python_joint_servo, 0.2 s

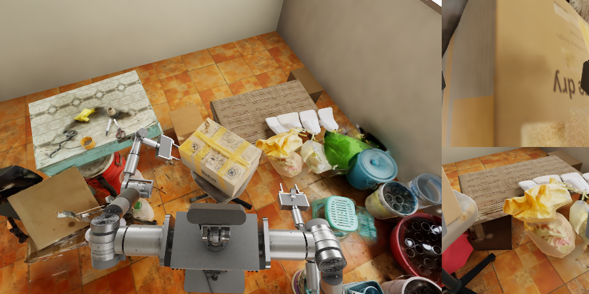R joints 60 -74 -77 -118 28 25 -6, 361 -413 151, 92 0 -40, -1 -100 -4, 80. L joints -126 -86 96 -56 -55 88 -94, 588 263 77, 1 -74 -67, 100 2 -1, 79. Camera -92 -6 1440, 48 0 -88, 3 -100 2
right.servo_j([1.048, -1.291, -1.344, -2.067, 0.489, 0.436, -0.107])
right.gripper.move(0.080)
left.servo_j([-2.195, -1.503, 1.673, -0.970, -0.951, 1.538, -1.635])
left.gripper.move(0.079)

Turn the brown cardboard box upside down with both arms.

right.servo_j([1.062, -1.289, -1.345, -2.053, 0.515, 0.446, -0.106])
left.servo_j([-2.206, -1.504, 1.674, -0.963, -0.952, 1.539, -1.637])
left.gripper.move(0.080)
